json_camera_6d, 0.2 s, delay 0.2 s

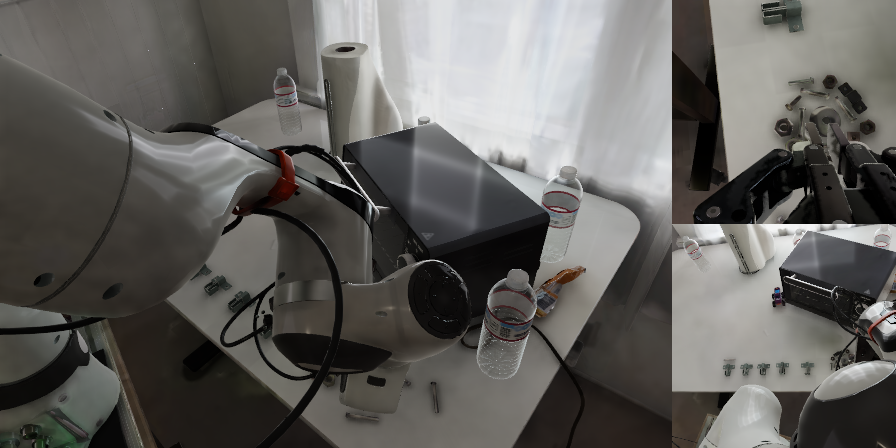R -2 198 701, -28 38 88, 78 -45 44, 13. Camera 647, -9 -78 -62
{"arm": {"position": [-0.002, 0.198, 0.701], "rotation": [-0.566, -0.805, 0.174, 0.777, -0.451, 0.440], "gripper": 0.013}}

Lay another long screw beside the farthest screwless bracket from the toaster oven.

{"arm": {"position": [0.059, 0.208, 0.690], "rotation": [-0.532, -0.837, 0.127, 0.788, -0.435, 0.435], "gripper": 0.013}}
